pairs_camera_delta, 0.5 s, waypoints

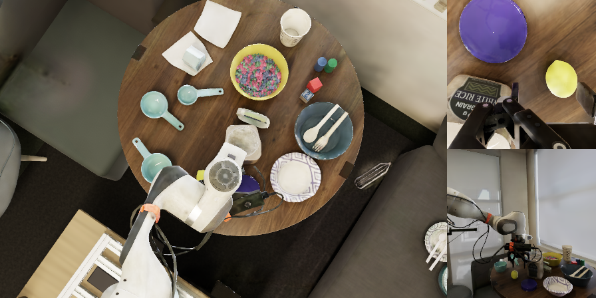R -16 87 1396, -5 8 100, -94 33 -8, 69. Camera 1481, 0 -14 -99

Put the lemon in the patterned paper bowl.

position x=-40 y=-4 z=+12 rotation rx=-3.4 ry=+2.0 rz=-8.1 grip=+1
